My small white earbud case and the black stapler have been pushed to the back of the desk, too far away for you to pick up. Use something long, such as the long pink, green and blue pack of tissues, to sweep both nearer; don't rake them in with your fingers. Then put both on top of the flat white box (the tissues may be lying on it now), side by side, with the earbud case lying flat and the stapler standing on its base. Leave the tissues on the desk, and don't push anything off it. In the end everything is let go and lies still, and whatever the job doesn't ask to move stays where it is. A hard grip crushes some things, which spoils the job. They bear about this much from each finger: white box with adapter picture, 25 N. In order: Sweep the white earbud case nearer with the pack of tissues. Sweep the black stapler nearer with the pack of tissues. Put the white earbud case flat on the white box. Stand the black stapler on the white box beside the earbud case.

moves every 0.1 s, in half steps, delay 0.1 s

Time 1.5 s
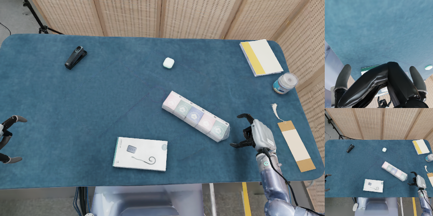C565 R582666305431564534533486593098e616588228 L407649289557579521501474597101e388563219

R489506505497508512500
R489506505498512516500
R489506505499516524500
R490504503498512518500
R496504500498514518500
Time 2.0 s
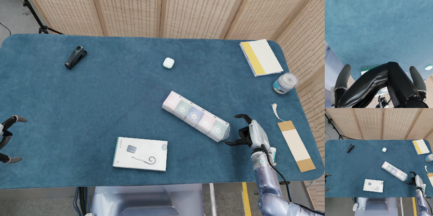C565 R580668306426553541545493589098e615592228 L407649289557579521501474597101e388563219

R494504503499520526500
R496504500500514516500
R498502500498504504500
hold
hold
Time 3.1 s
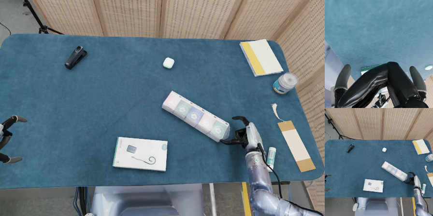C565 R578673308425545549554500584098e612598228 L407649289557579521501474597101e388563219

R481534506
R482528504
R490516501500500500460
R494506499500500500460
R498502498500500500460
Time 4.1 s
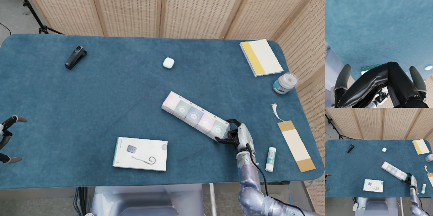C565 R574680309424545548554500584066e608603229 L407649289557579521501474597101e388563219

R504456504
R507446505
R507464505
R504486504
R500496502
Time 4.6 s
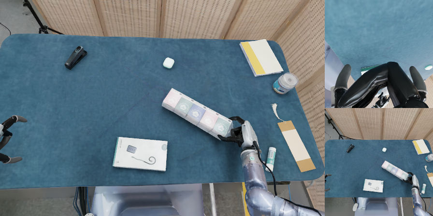C565 R574672309424545548554500584066e611598229 L407649289557579521501474597101e388563219

R500496502
R500496504
R500496504
R500496502
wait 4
R507498527500506498490
R514498555498512496490
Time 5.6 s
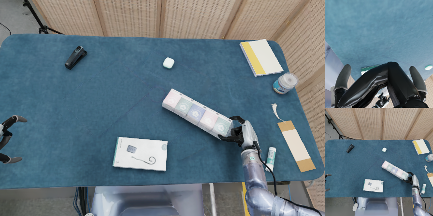C565 R574672309424544548554500584066e611598229 L407649289557579521501474597101e388563219

R512496571498514498490
R510496569498514498490
R510496567496514498490
R508498568496516498490
R508498570496516496490
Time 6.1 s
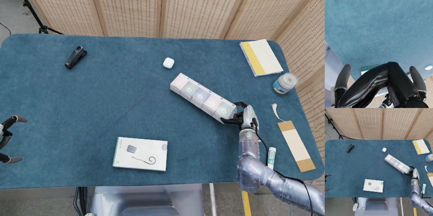C565 R579670325433548556564500577066e605599241 L407649289557579521501474597101e388563219

R506498568496514496490
R504496568498512498490
R500498568498512500490
R494498571496512500490 L516508516495500494500
R488498570496512498490 L530516533492502487500
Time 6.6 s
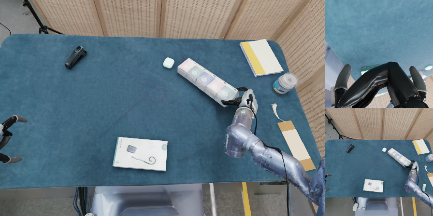C565 R583669345444552564575499567066e592598254 L407649289557579520501475597101e388563220

R477500569496508500490 L541518546492502483500
R467502566498506500490 L539522546490502485500
R455502561 L541522546490502483500
R440502555 L541522544490502485500
R433502530 L541522544490500485500
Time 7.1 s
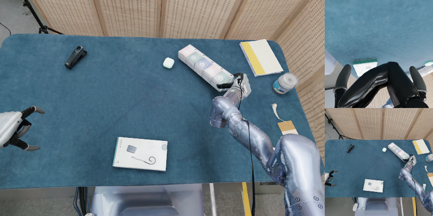C565 R579669362450554567580499560066e573598264 L416654299568572513499483598101e390565228

R434502507 L541522546490500483500
R452508501498490502490 L541522546492500483500
R468508506500484502490 L541522546492502485500
R474506523500472500490 L543522543490500483500
R476504539500464500490 L541522544490500483500
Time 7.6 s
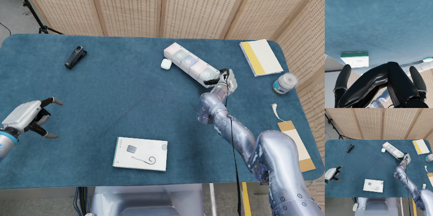C565 R566669366442553562574500568066e565598266 L426659310578562508497491600101e393570237

R470502534500462500490 L534518534495500491500
R462502520500464500490 L527514527
R467502510500462500490 L522510520
R480502504500460498490 L518510518
R483502492500460498490 L514508515
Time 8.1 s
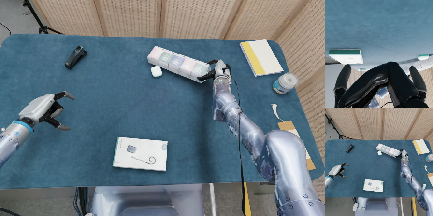C565 R558669372427552543551500586066e568597266 L432662317582558506496494600101e396574242

R478504484500460498490 L513508513
R479506476498460498490 L511506513
R483506470498460498490 L511506511
R484506466500462498490 L509504509
R485510459498464498490 L507504507
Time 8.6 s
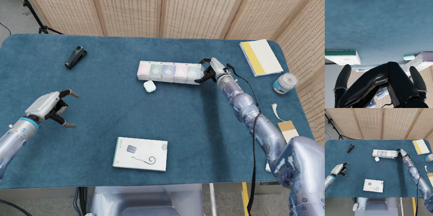C565 R552668368416553513514499599066e578599262 L435664320582558506496494600101e398576244

R488512447496474504490 L505502508
R491510441499482506490 L505502508
R506516431498490502490 L505504506
R518518430498498504490 L504504504
R517518454 L504502504
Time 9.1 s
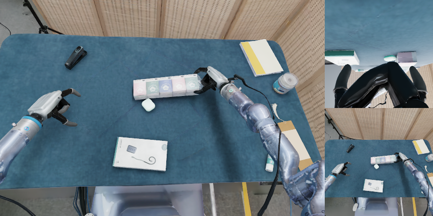C565 R549670354414550497496499600066e588604253 L437665322582557506496494600101e399577245

R516514460 L502500504
R507508457498500500490 L502500504
R509512455
R510500485500502498490
R504492504499502494490 L502502502
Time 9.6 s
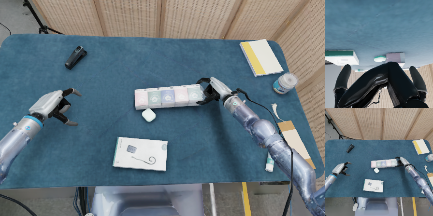C565 R551671345413550497496500600066e597603246 L437665322582557506496494600101e399577245

R501486512499500494490
R499486512499500494490
R501490508500500496490
R499490506
R501492506500500496490
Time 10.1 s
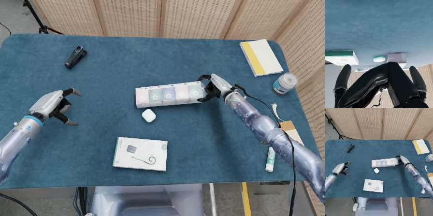C565 R552669347415553497497500600066e599596250 L437665322582557506496494600101e399577246

R499492506
R499494506500500496490
hold
hold
hold
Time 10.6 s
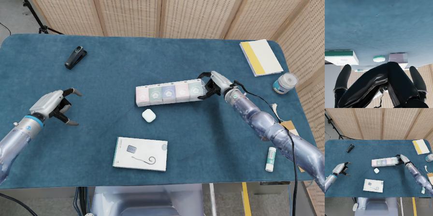C565 R552667348417555497497500600066e599592253 L437665322582557506496494600101e399577246

hold
R482510500 L512510521500500496500
R464518502 L527518539497500492500
R450524500 L539524546497502490500
R447526498 L541526544497502490500
R450526500 L541526544499502490500
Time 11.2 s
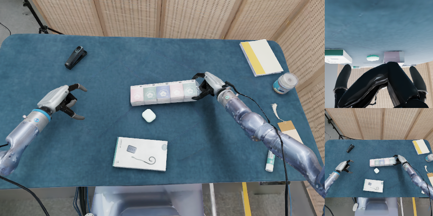C565 R545670349417555498497500600066e594594256 L441669330585552507494497600101e404582250

R448524500 L543526543499502490500
R448524500 L543528543497502490500
R447526498500498498490 L543528543497502490500
R451524497 L544528535497502494500
R453520497 L549528525498504496500
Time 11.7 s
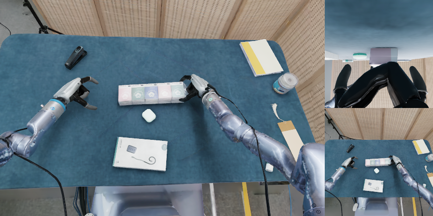C565 R533675349417556498497500600066e585598259 L449674342590543507492499600101e415592256

R459516496 L552524512
R461516494 L549522505
R463514494 L548518501
R463514494 L543514503
R477510496500500500538 L526508501500500498460
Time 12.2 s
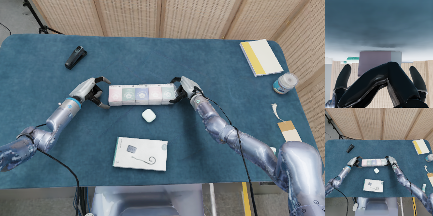C565 R524679349417556498497500600066e578601261 L461679345590543505494500600101e424598258

R492504497500500500538 L510504499500500498460
R500502500500500500527 L500500500500500500460
R500502498500500500507 L500500500500500500460
L500500498500500500460
L500500498500500500460
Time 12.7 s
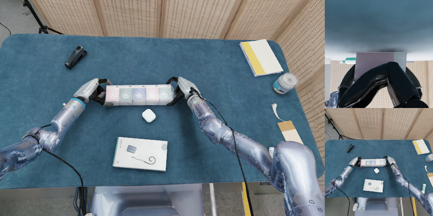C565 R522680349417556498497500600092e577601261 L463680346591542505494500600070e426599259

hold
R508478499 L498486500
R518454500 L498472500
R535426508 L496454504
R543416509 L493444507
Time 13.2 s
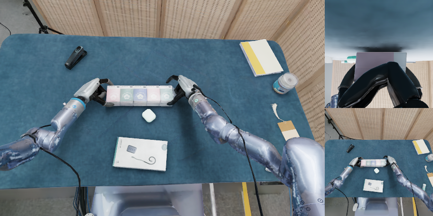C565 R523673348417556496496500600092e581597262 L464677344590543504495500600070e423596259

R529446507 L493460507
R515482506 L493482507
L494496503
L498496502
L498496502
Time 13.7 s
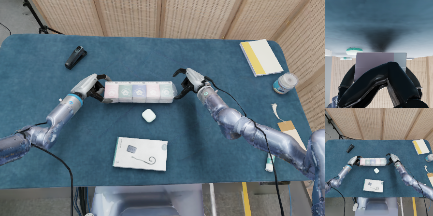C565 R527665349417556498497500600092e587588264 L463672345590542505494500600070e418591259

L498496502
L498496502
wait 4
L475500489500488502490
L449500477500478502490
L434498469498470496490
L430496470500470500490
L432496469500472500490
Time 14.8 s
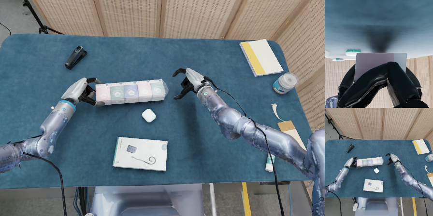C565 R527665349417556498497500600092e587588264 L454671341588544518480499598070e412590255

L432496469500472500490
L432498469498472500490
L434498469498472500490
L434498469500472500490
L434498469500472502490
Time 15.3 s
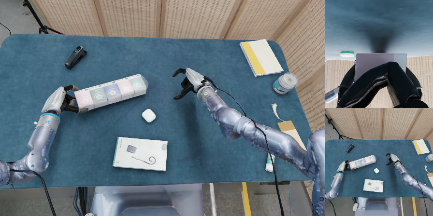C565 R527665349417556498497500600092e587588264 L437670333580545539457500590070e406589248

L434500469498472502490
L436498469498472500490
L436498469498472500490
L436498469498474502490
L436498469500474502490
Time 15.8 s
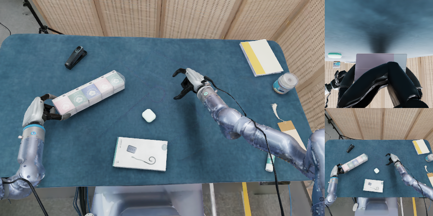C565 R527665349417556498497500600092e587588264 L420670325568547557436500577070e402590243

L436498469500474502490
L436498469498472502490
L438500469498472500490
L436498471498474500490
L436498469498474500490
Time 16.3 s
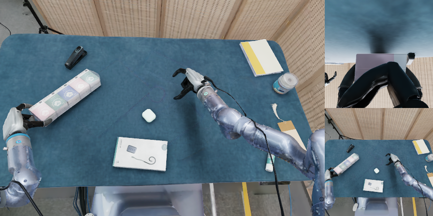C565 R527665349417556498497500600092e587588264 L405670318553548570420500560070e400591239

L436496471498474502490
L436498471498474502490
L436498471498472502490
L432498471498472502490
L432498481498472500490
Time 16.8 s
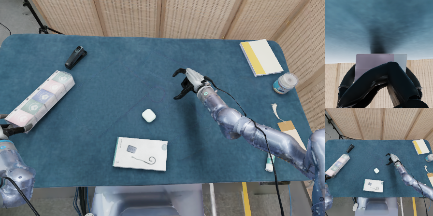C565 R527665349417556498497500600092e587588264 L387669310532550580407500537070e399591236

L433498493498472500490
L446496524498480502490
L466498552500488500490
L494500573502500498490
L511502577500506500490
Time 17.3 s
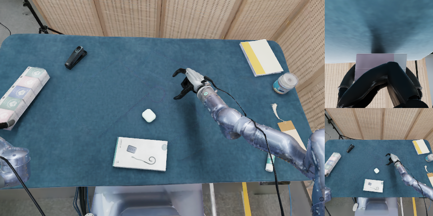C565 R527665349417556498497500600092e587588264 L373668312516552584402499519070e401591239

L521502578500510500490
L527502578502510498490
L527502576502510498490
L525500576500512500490
L525500576500512500490
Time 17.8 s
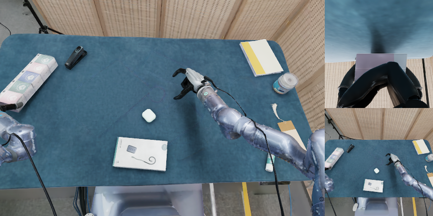C565 R527665349417556498497500600092e587588264 L375669329520552583403500524070e408592249

L527502576500512498490
L529502575502512498490
L529502577502512500490
L539502558500510500490
L551502541500508498490
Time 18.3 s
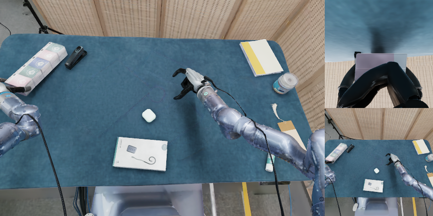C565 R527665349417556498497500600092e586588264 L379668348527552581405499533070e420595258

R484506484501490488500 L552506516500508498490
R468512469501482476500 L544504501502510500490
R456512463503478473485 L525506503502524500490
R458512464505478473485 L503506510502534500490
R460514462505478473493 L495508513504540500490
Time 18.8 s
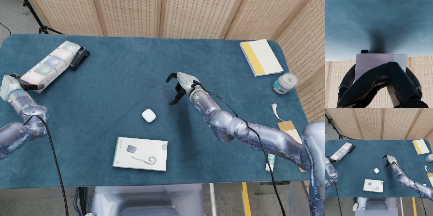C565 R521667343428569489484500599087e582585267 L389670352539549578410501544070e421595258

R458514462505478473500 L502512514504542500490
R462512468507478473500 L509512509498542502490
R467510472507478475500 L514510502496542504490
R475508479509478475500 L529510491496542504490
R480508480509478475500 L532514476493540509490
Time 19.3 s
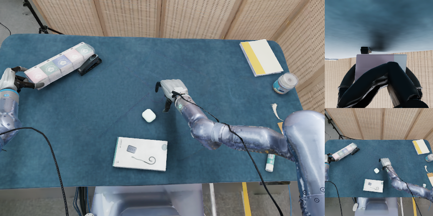C565 R513670335450585482465500594083e574581272 L391669356564543563430500571070e416596254

R480506482511478477500 L535514468493540509490
R482506484511478477500 L531506468497536506490
R485504488513476476500 L528506463497536508490
R485504488515476476500 L528504461499536508490
R487504489516478478500 L525504457499532508490
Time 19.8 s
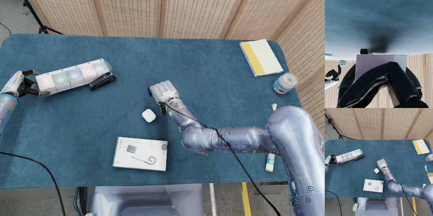C565 R510671332472595483449500586083e568579273 L399671350578545543452501588070e412594251

R489504489512480483500 L524506459499528506490
R493502493509486487500 L517506468498520502490
R493504493507492491500 L503496492497510506490
R491504491506494495500 L499490506497504508490
R491504491502496498500 L497486512497502508490
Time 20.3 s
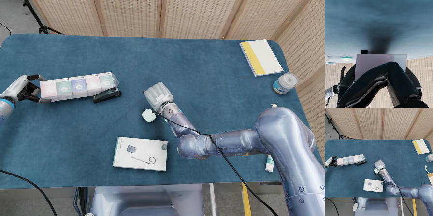C565 R508672331489599491437500577083e564579274 L404670343584548526470500595070e409592250

R493502493502496498500 L495488511499500506490
R493502493 L495488509
R493504493502496498500 L495490509498498504490
R493504495 L497488510
R495502494502498498500 L497488510498500502490
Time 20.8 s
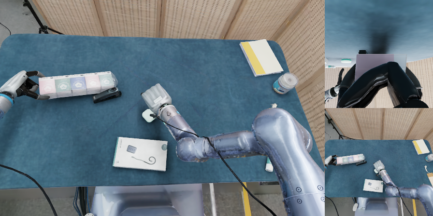C565 R507672330491599492435500576083e563580274 L403668344581553525471499596070e407588251

R498502496502498498500 L497490508
R495502494 L498494504
R497502494
R498502496
hold
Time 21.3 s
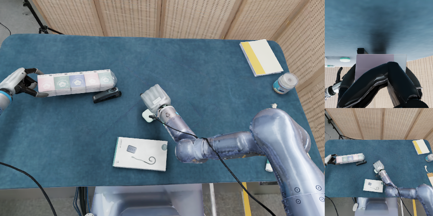C565 R507673329492599493434500575083e562581273 L403666346581553525470500595070e407586251

hold
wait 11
R487516489 L500520500498484502490
R475532479 L500540500498470502490
R475544477 L505554493497460492490
R487546487 L505560489497460490490
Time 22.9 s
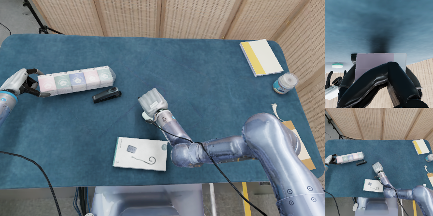C565 R504677327492599493434500575083e560584272 L402669347574558534460497592070e406588250

R495536494 L511554493499468490490
R497530494 L509546495499476494490
R498514498500500498460 L508526499500488496534
R500506498500500498460 L506512499500496496534
R500500498500500500460 L502504500500498498526
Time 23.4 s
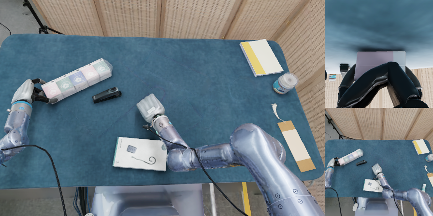C565 R503684326493599493434500575054e557591270 L403679346568556548442499582080e411596250

R498500500500500500460 L504504498500500500506
R498500500500500500460 L506504497
R500500500500500500460 L504504498
L504504498
R500486500 L495480492
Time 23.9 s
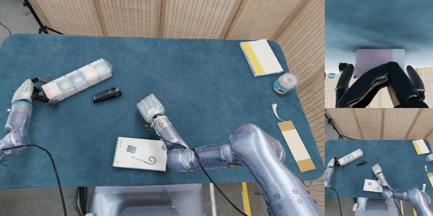C565 R503684325493600493434500575050e557591270 L403679346567556548442499582091e412596250

R500472500 L487454487
R497454494 L466422488
R496444484 L456406485
R497464488 L467438490
R500484504 L477474496
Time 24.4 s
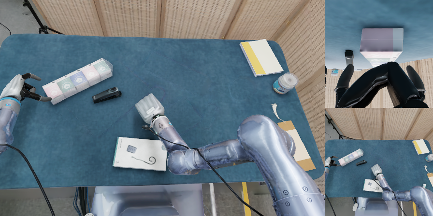C565 R502676322493599493434501575050e558585272 L400666343568556547443500582092e402584247

R500498504 L494498499
hold
R500498502 L496500498
L496500498
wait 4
R500496480500488500490 L528500501491504511500
R502492460500476500490 L559502504483508524500
R506494449500472500490 L584492515485512526467
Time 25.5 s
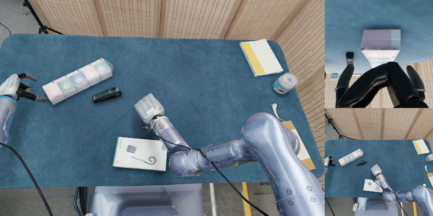C565 R501675319492599493430500571050e560583273 L401666342564563544444500583092e402580249

R509494451500472500490 L582490517485512526467
R508496447500472498490 L580492513485510526485
R508496449500472498490 L582492513487510526500
R506496447500472500490 L586498511487512528500
R508498447502470498490 L587502508485512528500
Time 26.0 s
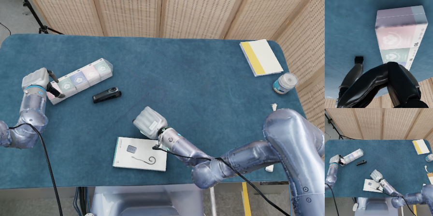C565 R502673306494599491414499551050e569579273 L419665344548583527452499588062e415573264

R506500445500470498490 L589502508485512528500
R506500445500470498490 L587502508487512528500
R506502447500470498490 L587504508487512530500
R506504445500468500490 L585506507487512530500
R508504447500468500490 L587508506491510523500
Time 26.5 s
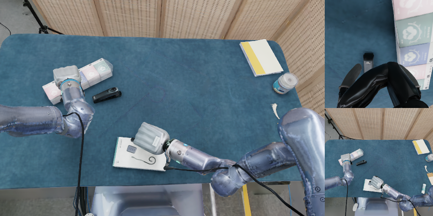C565 R502672292496599490403499526050e575577272 L437666345525596511461500592062e436574273

R508506449502470498490 L587510502492508519500
R508518461502480498490 L579512501495506511500
R505530469500490498490 L570512500
R504532483 L548508499
R501524492 L538506500
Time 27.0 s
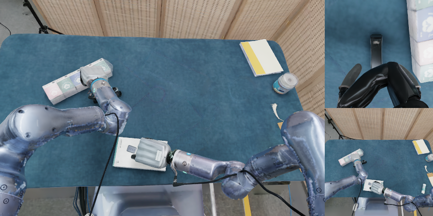C565 R503675282499600490400500509050e577578271 L453667347514599506465500594062e453579274

R504514498500500500530 L522504500
R502508496500500500530 L512502499
R502504498500500500524 L504502498
R504504498498500498506
R504504500
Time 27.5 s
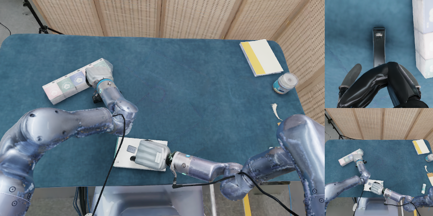C565 R503677281498600490400499508067e577580271 L458668347514599506465500594062e457581274

R504504500
hold
R502478500
R502452500
R515446506
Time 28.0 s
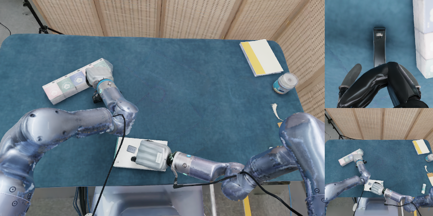C565 R504675280500599489400500508067e578578271 L458668346514599506465500594062e457581274

R531454511
R549470511502500500520
R557482510502500500520
R562486511500500500512
R560484511
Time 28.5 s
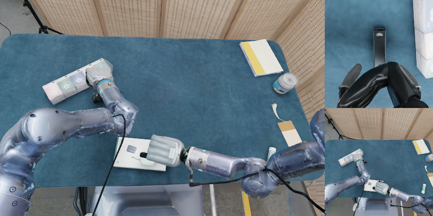C565 R512667282499599490400500508083e584568270 L458668346514599506465500594062e457581274

R562484513
R559486509
R560486511
R557486510
R537490508
